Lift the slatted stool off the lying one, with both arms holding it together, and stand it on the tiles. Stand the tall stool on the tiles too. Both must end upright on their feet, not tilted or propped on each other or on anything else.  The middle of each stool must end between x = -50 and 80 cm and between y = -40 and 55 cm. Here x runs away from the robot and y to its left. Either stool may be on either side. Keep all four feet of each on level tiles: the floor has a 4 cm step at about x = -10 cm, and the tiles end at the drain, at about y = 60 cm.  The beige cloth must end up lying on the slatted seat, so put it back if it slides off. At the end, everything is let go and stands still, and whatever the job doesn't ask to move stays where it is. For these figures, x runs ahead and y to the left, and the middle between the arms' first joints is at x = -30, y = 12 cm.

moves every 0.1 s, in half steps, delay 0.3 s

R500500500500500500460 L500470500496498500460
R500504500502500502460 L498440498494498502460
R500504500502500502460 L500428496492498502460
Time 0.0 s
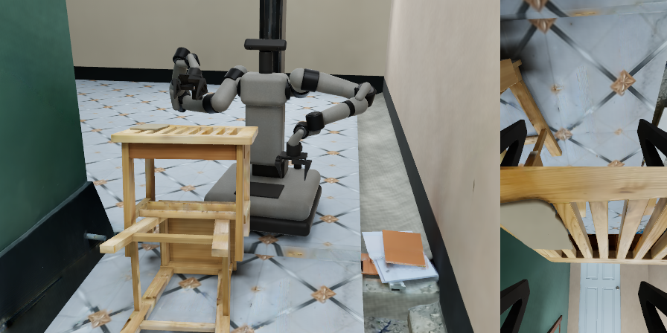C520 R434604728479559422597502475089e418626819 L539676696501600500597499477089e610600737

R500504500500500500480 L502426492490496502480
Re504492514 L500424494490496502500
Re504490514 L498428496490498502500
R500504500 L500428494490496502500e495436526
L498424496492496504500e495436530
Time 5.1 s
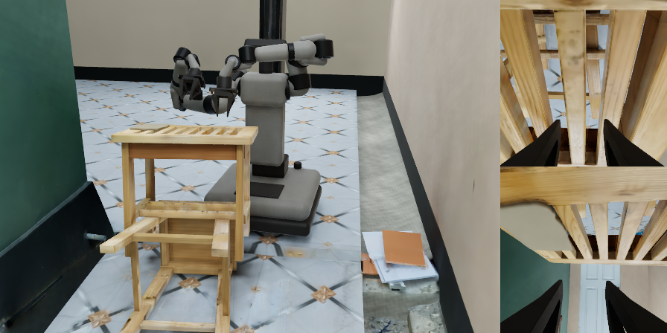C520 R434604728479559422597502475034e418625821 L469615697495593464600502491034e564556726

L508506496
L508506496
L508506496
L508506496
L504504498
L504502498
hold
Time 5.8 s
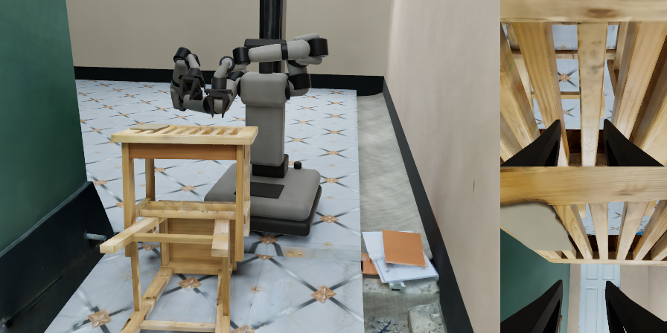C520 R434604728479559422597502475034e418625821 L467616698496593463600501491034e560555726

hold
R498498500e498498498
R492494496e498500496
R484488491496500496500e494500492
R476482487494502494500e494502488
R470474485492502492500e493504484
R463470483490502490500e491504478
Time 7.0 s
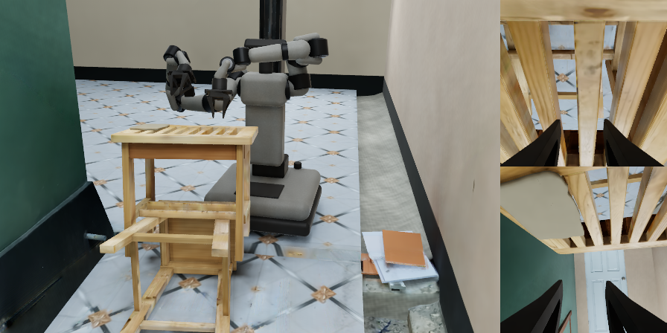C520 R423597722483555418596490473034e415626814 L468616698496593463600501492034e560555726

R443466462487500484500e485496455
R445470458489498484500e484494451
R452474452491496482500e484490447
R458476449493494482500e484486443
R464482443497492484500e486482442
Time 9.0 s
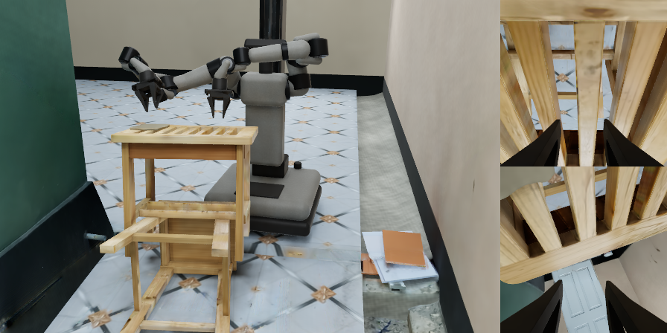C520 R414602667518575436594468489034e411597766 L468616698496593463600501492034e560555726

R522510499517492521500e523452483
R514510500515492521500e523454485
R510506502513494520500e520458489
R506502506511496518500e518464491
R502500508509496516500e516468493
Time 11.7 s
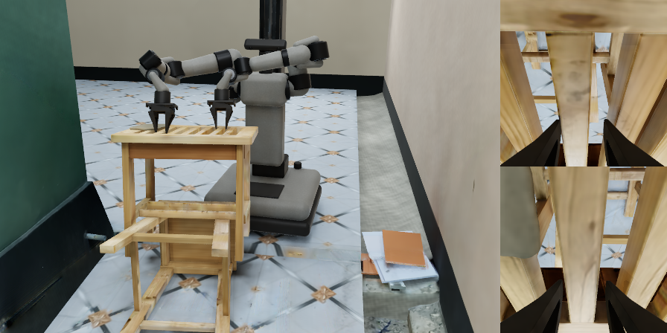C520 R420621666497592460600500491034e418582761 L470626694498592460600500494034e560558724

R498512498e502492504 L494508498
R500510496e504488504 L494510500
R496510498 L494512500
R496504496 L494512500
R498502498500500500465 L494508500500500504466
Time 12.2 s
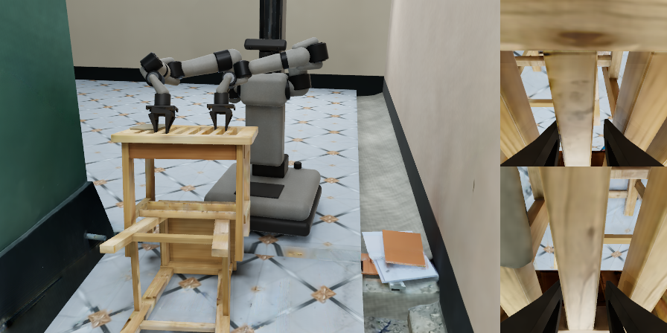C520 R420624666497592461600500492034e418582761 L470629695498592461600499493034e559559724

R498502500500500498465 L494504500500500504466
R500502500498500498476 L498504502500500500477
R502502498498500498475 L498504500500500500477
R502500498500500496475e502492502 L500504500502500500477
R504502498
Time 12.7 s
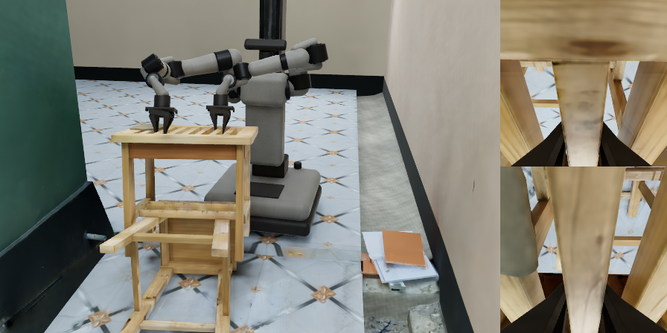C520 R419624666496592460600500491025e418581761 L469630695496592461600501492024e559560723

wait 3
R502494498 L500498502
R502492500 L500494502
R500486500 L498488502
R500478500 L498480500
R500470500e512470502 L502476500
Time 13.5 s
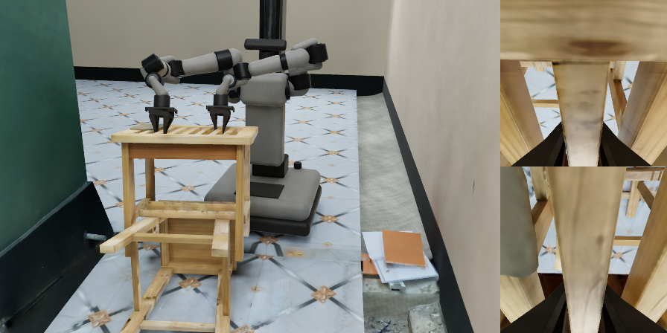C520 R419624666497592460600500491025e419580761 L469630695496592461600501492024e559560723

R500460500e516464503 L502470502
R502444494494500504490 L502456500
R498434490492500504490 L498444496
R498416490490500502490 L494428496494498504490
R494402492488502504490 L490418496490498506490
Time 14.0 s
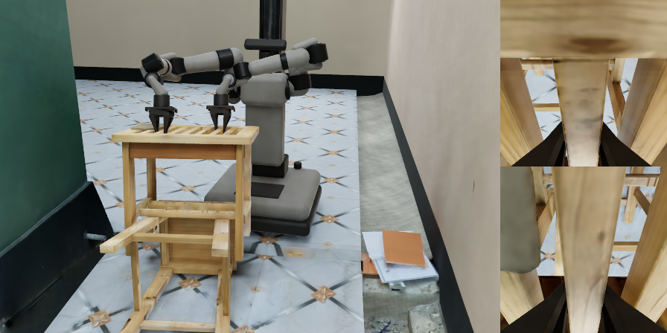C520 R420625668499594465600499492025e421576761 L470630696498594465600499492024e559559724

R494388500482502505490e515440527 L490412506488498506490
R496386510482502505490e513434542 L490412514488500506490
R493392524482504503490 L491416526488500506490e507454542
R493394530482504503490 L493418532488498506490e506450548
R493396534482504503490 L493422536488498508490
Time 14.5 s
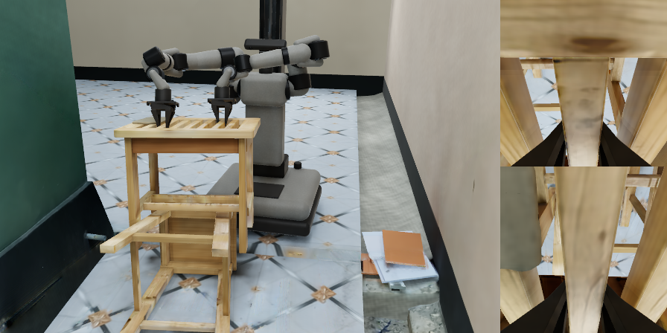C520 R421617672499594466600498493025e423571764 L471620701499594465600498492024e561555727

R493398532482504505490 L493424534488500508490
R495396532480504505490 L493424534488500508490
R493396532480502505490 L491422534488500508490
R495396534482502505490 L491424536490498508490e506460554
R493400536482504505490e520454559 L493426538490500506490e506460558
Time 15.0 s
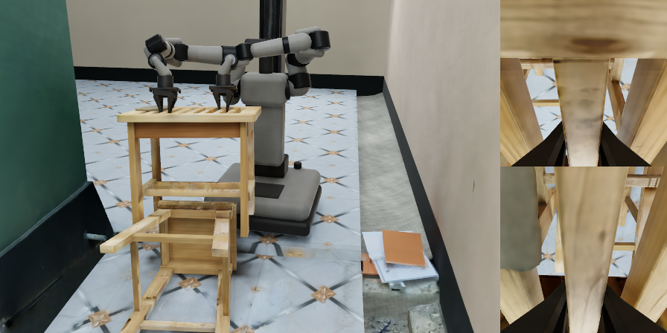C520 R422608682499593465600498493025e423563774 L472612710500593463600497492024e562548734

R495404536484504503490e522458557 L493430534488500506490
R495404528482504503490 L493432530488500508490
R495410520482502505490 L495436522490498508490
R495420516482502503490 L495446518492498506490
R492434508484504503490 L492458508492500506490e503482534
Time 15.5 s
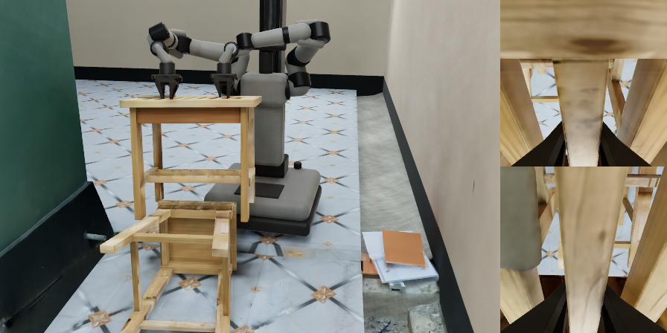C520 R422597692499593463600498493025e425557784 L472602721499592461600498492024e563542743

R492442500486504504490 L494464500492500506490e503484530
R492444494484504503490 L492468494492498506490
R492446492484504505490 L492470494494498506490
R490446492486504506490 L492470494494500506490
R492446492486504504490 L492470492494500506490
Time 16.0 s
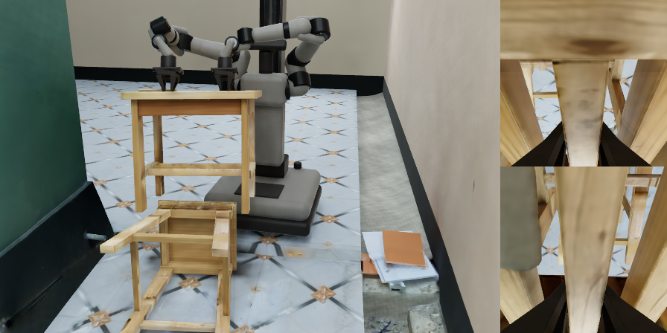C520 R423594695499592462600498493025e425555788 L472600724499592460600497492024e564540747

R494452492486502504490 L492474494496500506490
R496468494490502502490 L494484496
R498484496 L498494498
R498490496
R500490496
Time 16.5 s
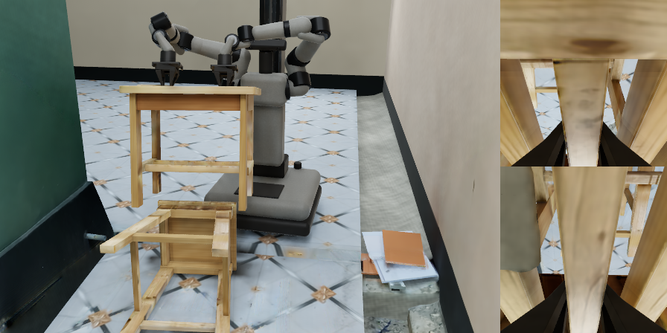C520 R422589694497590457600500492025e425555788 L471596723497591458600499492024e564539748

R498492496e480518495
R498492498e458540489
Re451554482
R498512504e455558479 L500508504
R500508504e455562475 L502508504
R498506504e463552479
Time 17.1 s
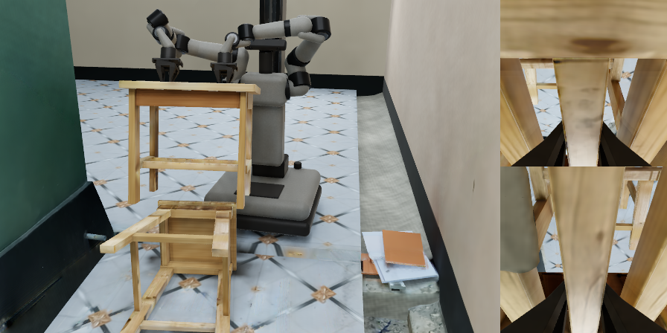C520 R422587693496589455600500491025e421559787 L471595722496590457600501493024e564539748

R498496504e467548481
R496488504e467546483 L498496502
R496490506e471542483 L496494502
R498504504e490516498
R498504504
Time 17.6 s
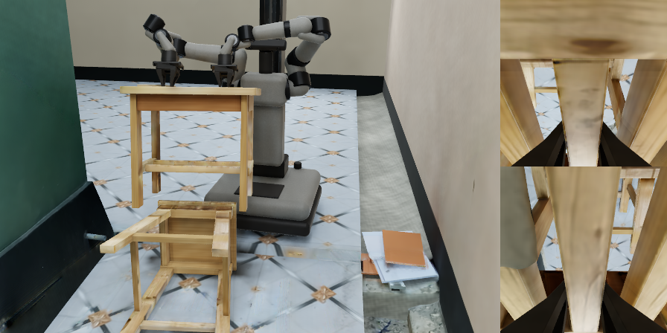C520 R422587693496590456600500491025e419563785 L472596722497591458600500493024e564540748

R500504502
R500504502
R510504500 L512502498
R522504499 L524502497
R540504495 L542500491
R548504496500500502490 L550502488
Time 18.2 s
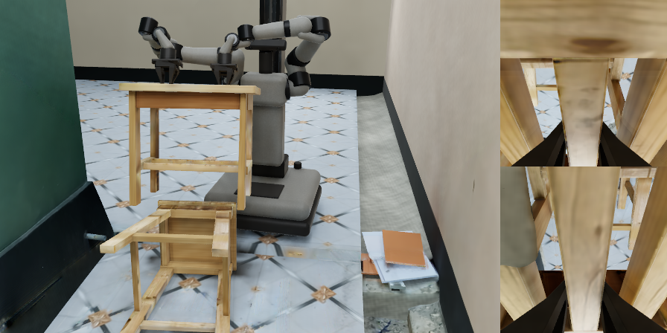C520 R422587693497589455600499491026e416566784 L472596722497590457600500493024e566540749

R560502492 L565500484500502500490e559506538
R566502492502502502490 L573500480e565508546
R548498496e512484498 L550498488
R550496494 L548498490498500500490
R558496492 L561498484
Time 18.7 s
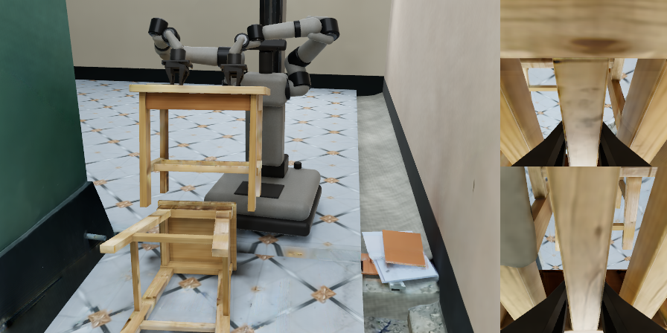C520 R434588691496590456599498489025e417565784 L484596720496591458600500491024e576541753

R564500488498500500490 L567498480498500500490
R564504490 L569502482500500500490
R566504492502500502490 L569502484e546520548
R564502492e520480487 L565500484502500502490e538518549
R564498492e522478487 L565498482500500502490
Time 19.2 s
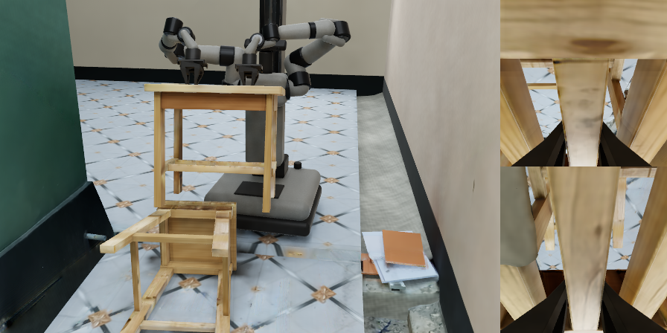C520 R447587689496589455599498487026e419563782 L498596717496590457599499489024e588545762

R566494490498500502490 L569496480
R564492488 L565494478498500502490
R564502490 L565500482
R566508490502500502490 L567504482502502500490
R564506490e527482477 L563504482
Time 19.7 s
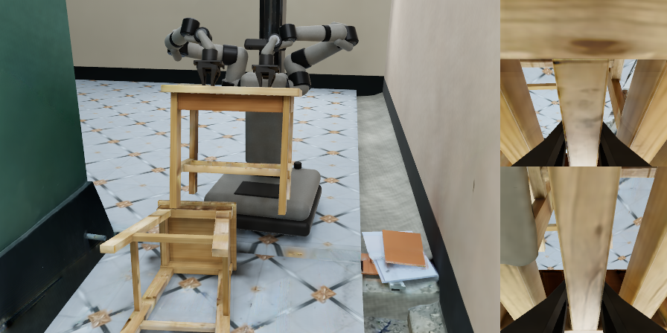C520 R464587687495589455599498485025e424559778 L516595713495590457599500487024e598551772

R564502490e531478477 L563502482
R566500488 L565500480502500502490
R564498486500498500490 L563498478
R564504488 L563502480
R566506488502500502490e539480471 L565504482502500504490
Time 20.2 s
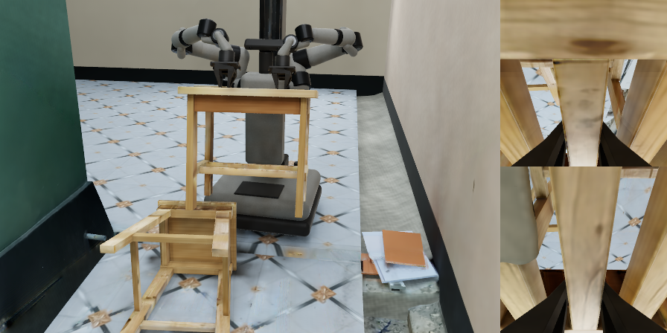C520 R478588684493590456599499483025e429556773 L530596709494590458599499485024e603556778

R564506488e543478475 L561504482
R566502486 L563500480
R567500484500500500490 L563498478500500502490
R564502486 L561500480
R562504488e547484476 L559500480
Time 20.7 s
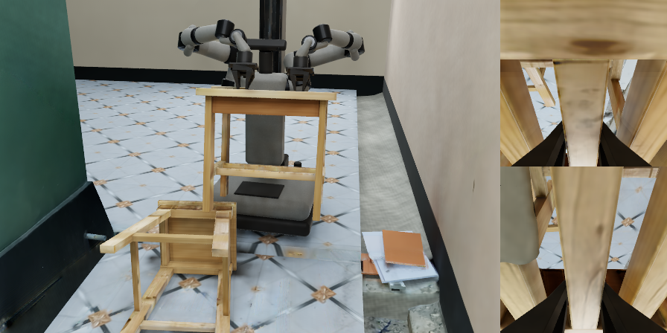C520 R493589681492590457598500482025e437553765 L545596705493591459599500483024e606560783

R564502486e553480478 L561498480502500502490
R562500486 L559496480
R566508486500498498490 L561502478
R565518484 L561512476498500502490
R558520486e545496477 L555512480
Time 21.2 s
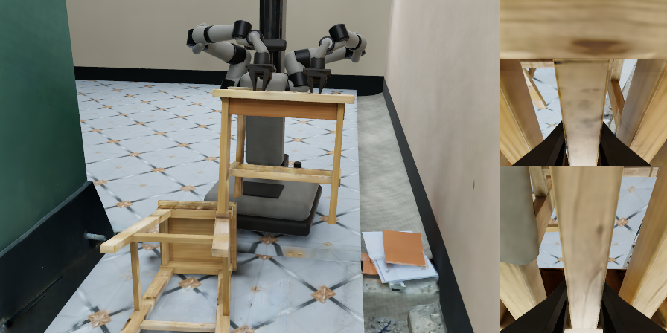C520 R509589678492590458598500480025e448550759 L561597701493592460598500482024e607562785

R548538488500498498490e535498483 L545526483500498498490
R538552489500498496490 L535538481
R532554489 L529540483500498498490
R529562483502496496490 L523546481500498498490
R527568479504496496490 L521548475500500498490
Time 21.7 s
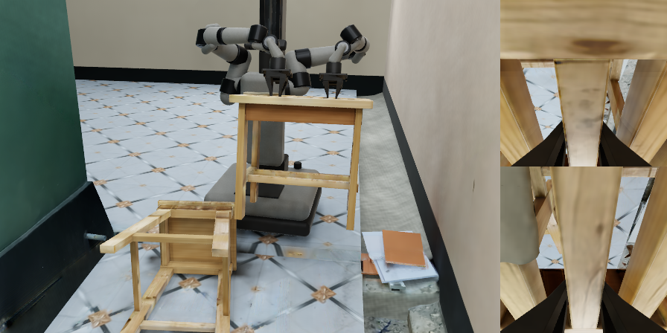C520 R522597674493590458598498479025e457551752 L575604697494592461598498481024e608563786

R523564477504496496490 L517544473500500496490
R515564472506496496490 L509544468504500496490
R507564462506498496490 L501544456504500498490
R501558462506498496490 L500540454504500498490
R499560462508498496490 L497540456506500498490
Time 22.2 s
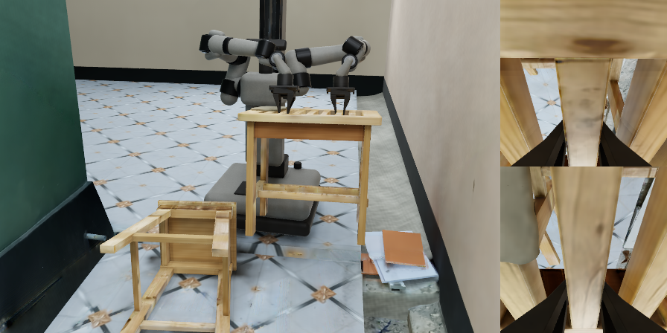C520 R527610670495592460598496479025e460556746 L581615693496593463598496481024e608563783

R501562460510496496490 L494542454508500500490
R501550466508496496490 L495532460
R499550468508498496490 L493532460504500498490
R501552464508498496490 L493534456506502498490
R503542472506498498490 L495526464
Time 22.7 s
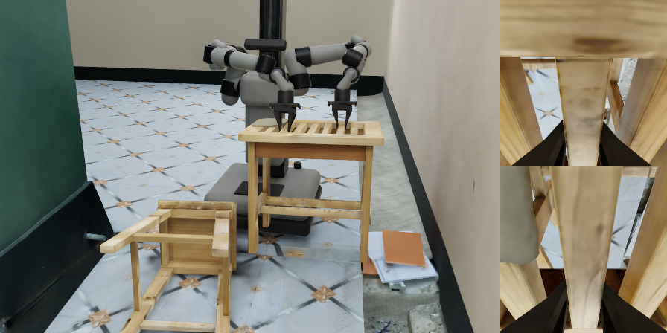C520 R527623659496594466598496479025e465565738 L580626683498595470598496481024e606562770

R501546476506498498490 L493532468504500500490
R503554472506496498490 L493538466504500500490
R501566468508496498490 L491550458504502498490
R499570472508496498490 L489554464506502498490
R501568478508496498490 L491552470506500500490
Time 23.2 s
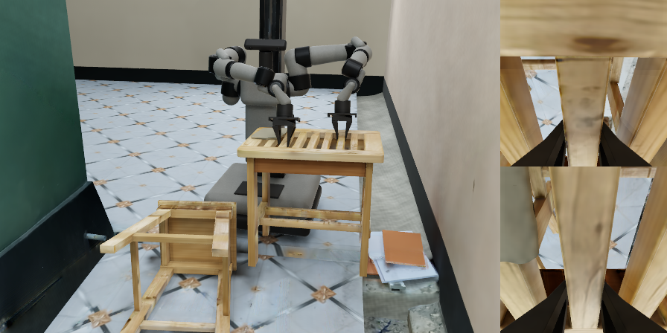C520 R526634651497596470597496478025e471574732 L580636674499597474598496481024e604563758

R505568482506496498490 L493552474504500500490
R506566486506496498490 L495550478504500500490
R506564486506496498490 L493550478506500500490
R506562488506496500490 L493546478
R508560490506494500490 L495548482504502500490
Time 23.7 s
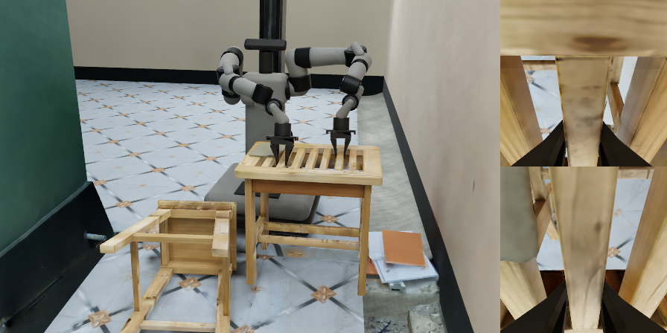C520 R524647644498597474597496477026e478583728 L578648667499597477598497481024e602566748

R512560498506492500490 L500548490
R512562502506494502490 L502548494504500500490
R514552506502492506490 L502542498
R516538505500492506490 L502532498502498502490
R516516503498492506490 L504514496
